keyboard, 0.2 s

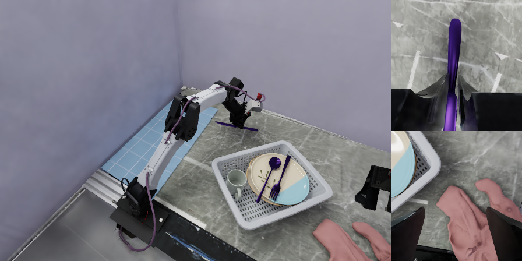R 470 470 185, 21 76 62, 95 -1 -31, 86. L 225 637 630, 69 72 -12, -21 5 -98, 13. Camera 703, -1 73 68, 100 1 0

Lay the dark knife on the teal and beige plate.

L> r1 x13
